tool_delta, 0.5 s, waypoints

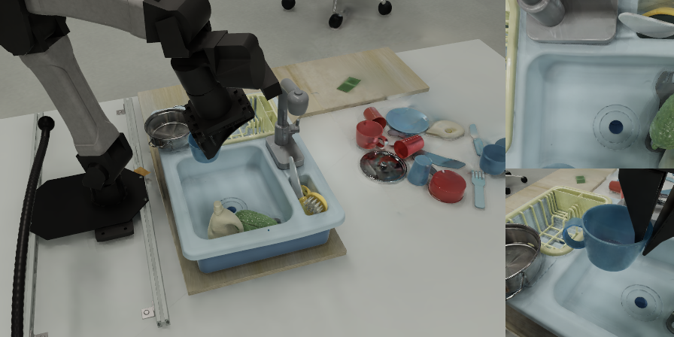R -76 531 606, 26 94 20, 35 11 -93, 3. Camera 701, 0 68 73, 100 0 0

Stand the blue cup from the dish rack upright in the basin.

R472514562503500494497
